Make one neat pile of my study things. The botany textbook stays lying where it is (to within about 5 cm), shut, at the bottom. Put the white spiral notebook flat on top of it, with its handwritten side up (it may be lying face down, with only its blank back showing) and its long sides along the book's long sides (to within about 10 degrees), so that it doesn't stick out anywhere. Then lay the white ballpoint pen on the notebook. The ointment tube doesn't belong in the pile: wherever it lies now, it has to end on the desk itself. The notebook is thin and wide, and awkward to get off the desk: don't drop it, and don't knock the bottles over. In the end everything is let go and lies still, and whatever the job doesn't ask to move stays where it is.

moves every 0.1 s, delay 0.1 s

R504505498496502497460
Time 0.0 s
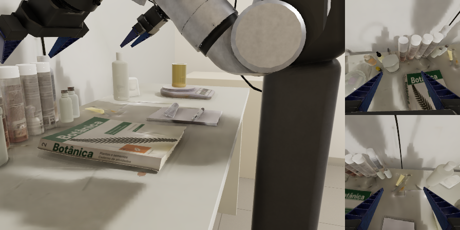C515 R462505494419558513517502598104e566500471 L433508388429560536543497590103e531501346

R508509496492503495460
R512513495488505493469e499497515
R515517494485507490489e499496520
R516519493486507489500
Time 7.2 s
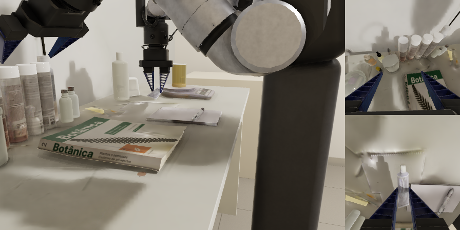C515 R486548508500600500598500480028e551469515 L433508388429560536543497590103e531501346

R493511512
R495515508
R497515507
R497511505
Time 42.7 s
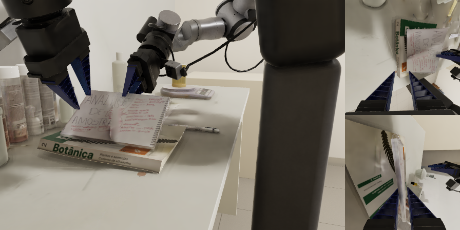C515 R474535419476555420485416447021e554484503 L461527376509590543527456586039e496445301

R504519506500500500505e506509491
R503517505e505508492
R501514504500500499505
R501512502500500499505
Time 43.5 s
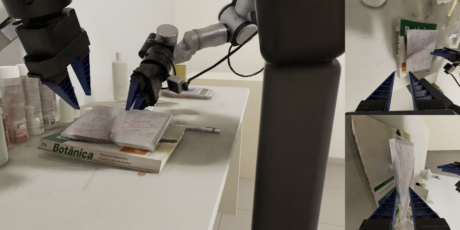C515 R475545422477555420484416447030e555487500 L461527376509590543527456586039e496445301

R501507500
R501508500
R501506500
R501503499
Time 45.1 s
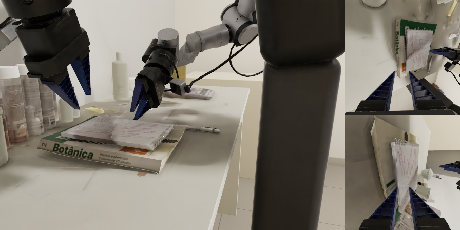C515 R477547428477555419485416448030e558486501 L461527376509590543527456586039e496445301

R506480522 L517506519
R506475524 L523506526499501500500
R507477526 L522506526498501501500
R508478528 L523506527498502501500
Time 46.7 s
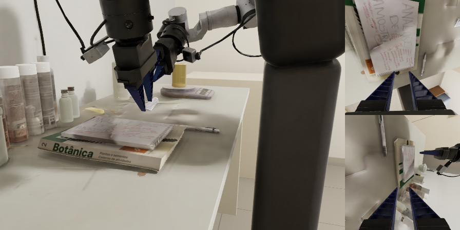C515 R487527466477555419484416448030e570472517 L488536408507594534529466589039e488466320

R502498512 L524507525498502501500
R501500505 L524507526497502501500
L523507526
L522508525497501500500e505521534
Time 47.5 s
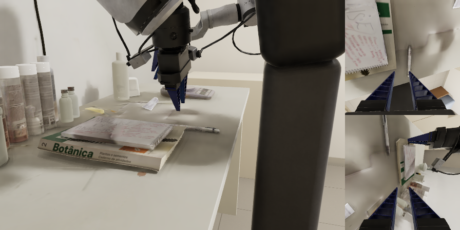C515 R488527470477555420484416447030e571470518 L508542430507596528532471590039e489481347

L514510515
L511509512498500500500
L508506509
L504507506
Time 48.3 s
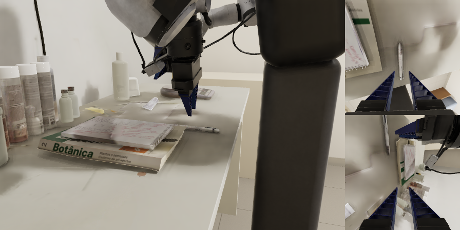C515 R488527470477555420484416447030e571470518 L514548438506596526532474591039e492485358

L503506502
L502506502
L502505502
L501503501
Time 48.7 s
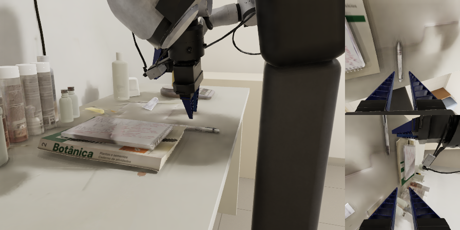C515 R488527470477555420484416447030e571470518 L515550439506596526532474591039e493485359

hold
hold
hold
L501509500
L503518500
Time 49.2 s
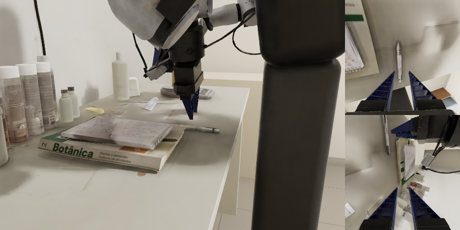C515 R488527470477555420484416447030e571470518 L515551439506596526532474591039e493486359

L504521499
L503519499
L501512499
L501507499
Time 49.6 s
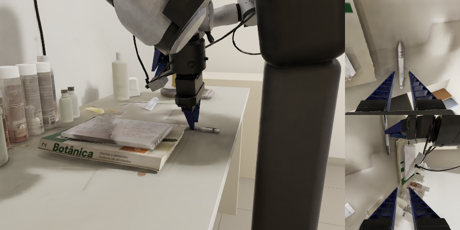C515 R488527470477555420484416447030e571470518 L516558439506596526532474591039e495488359

L500503500500501500461
L501503500500501500461
L501502500500500500475
L501501500500500500490
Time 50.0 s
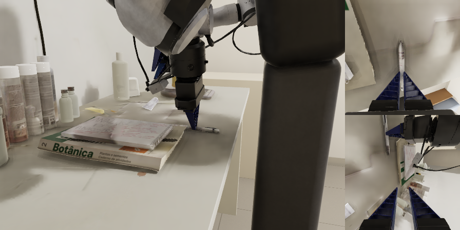C515 R488527470477555420484416447030e571470518 L516560439507596526533474591010e496488359

L500494499499500500490
L500487499499500500490
L500474501
L500466501
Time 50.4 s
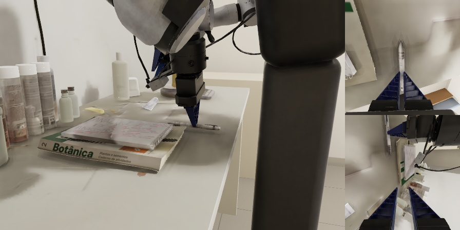C515 R488527470477555420484416447030e571470518 L517556439507597525533475591010e495487359

L498477501
L498492501
hold
hold
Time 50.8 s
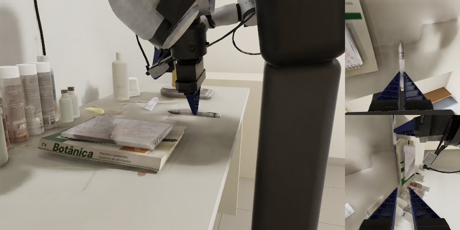C515 R488527470477555420484416447030e571470518 L517549439507597525533474591010e493485360

hold
L491491494
L484483489
L475481486
L473483484
L472485484
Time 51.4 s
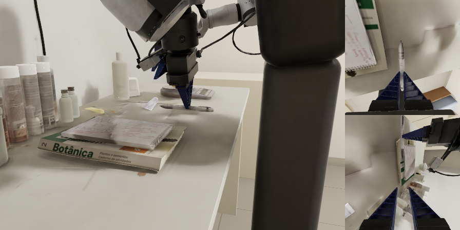C515 R488527470477555420484416447030e571470518 L512544435507597525533474591010e490483356

L472491483
L470496482
L470498482
L470499482
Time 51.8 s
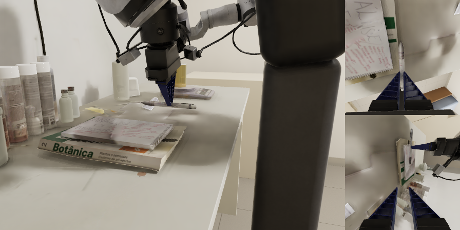C515 R488527470477555420484416447030e571470518 L498540427507597525534474591010e485477346

L469500481
L469501481
L469501481
L469502480
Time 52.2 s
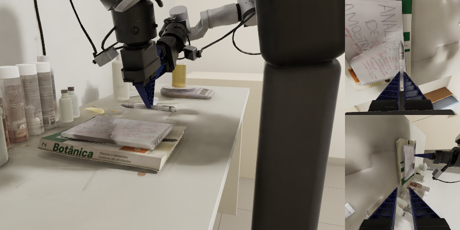C515 R488527470477555420484416447030e571470518 L486540419507597525534474591010e484473338

L471502482
L483502490
L488505493
L488509492
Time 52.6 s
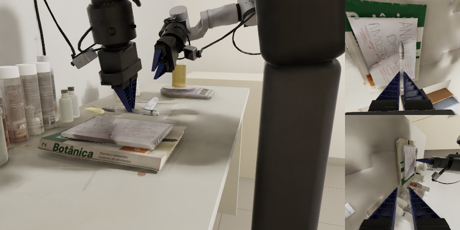C515 R488527470477555420484416447030e571470518 L477541413506597525534474591010e484470333

L486510490
L490507493
L494507496
L496508498
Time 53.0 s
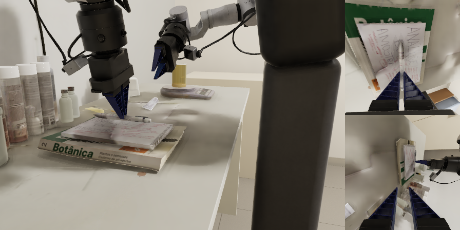C515 R488527470477555420484416447030e571470518 L473544410506597525533475591010e484470332

L498508499
L499508499e505507500
L499507499e505507500
L499507499
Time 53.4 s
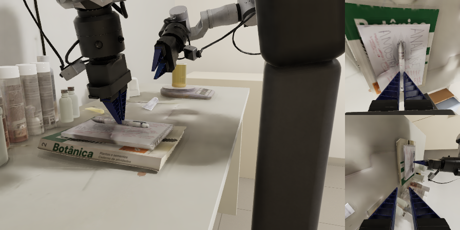C515 R488527470477555420484416447030e571470518 L472547409506597525533474591010e485471332

L498506499
L499504500
L500502500
hold
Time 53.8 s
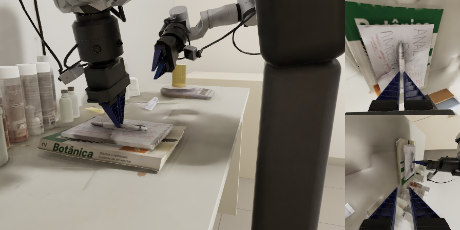C515 R488527470477555420484416447030e571470518 L471548409506597525533474591010e486472332

hold
L500500500500500500520
L500499500500500500520
L500498500500500500516
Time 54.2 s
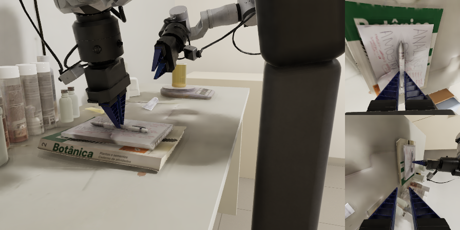C515 R488527470477555420484416447030e571470518 L471549409506597525533474591020e486472332

hold
L500486500
L500473500
L496459495
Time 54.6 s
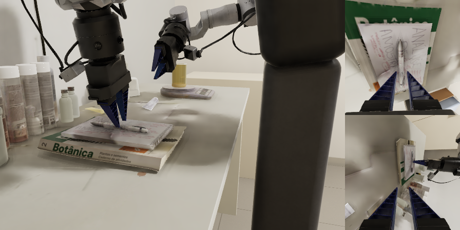C515 R488527470477555420484416447030e571470518 L472547409507597525533474591029e485472332

L495452488
L494460485
L495472486
L497487491e502496493
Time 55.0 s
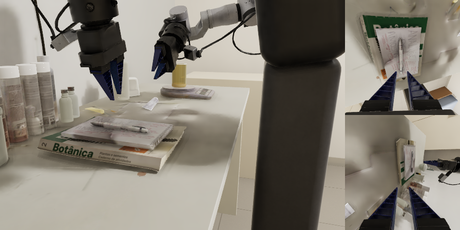C515 R488527470477555420484416447030e571470518 L470529404507597525533474591029e483464327

L498495497e502502498
hold
hold
hold
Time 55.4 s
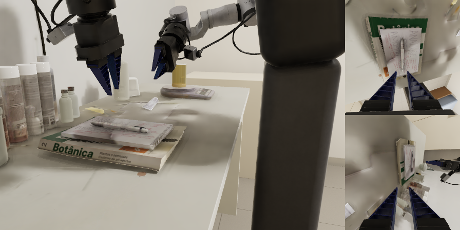C515 R488527470477555420484416447030e571470518 L469527403507597525533474591029e483463326

hold
hold
hold
hold
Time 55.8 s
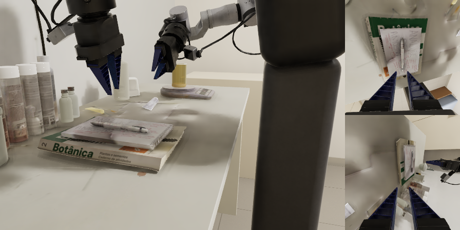C515 R488527470477555420484416447030e571470518 L469527403506597525533474591029e483463326

hold
hold
hold
hold
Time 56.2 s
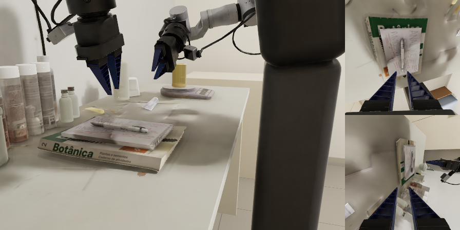C515 R488527470477555420484416447030e571470518 L469527403506597525533474591029e483463326

hold
hold
hold
hold
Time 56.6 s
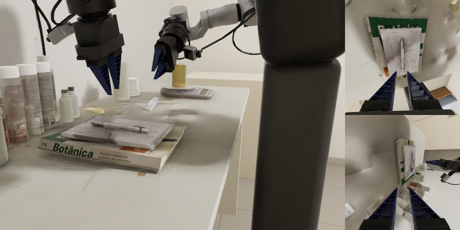C515 R488527470477555420484416447030e571470518 L469527403506597525533474591029e483463326

done
